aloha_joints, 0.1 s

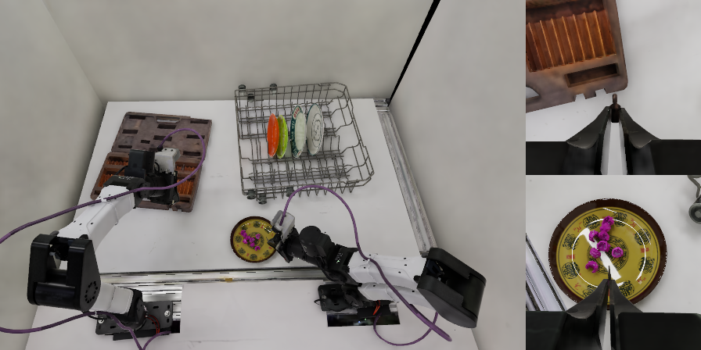R joints 53 55 4 26 0 0, 167 -85 60, 55 72 -42, 80 -60 0, 2. L joints -12 85 54 -27 14 1, 320 196 104, 46 -35 -82, -35 -92 19, 11. Camera -166 -9 984, 52 -7 -85, -10 -99 2
[-0.216, 1.476, 0.944, -0.470, 0.243, 0.019, 0.12, 0.930, 0.966, 0.071, 0.456, 0.007, 0.001, 0.03]

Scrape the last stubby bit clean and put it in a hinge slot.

[-0.040, 1.654, 1.151, -0.526, 0.250, 0.197, 0.00, 0.939, 0.956, 0.076, 0.450, 0.004, 0.001, 0.00]
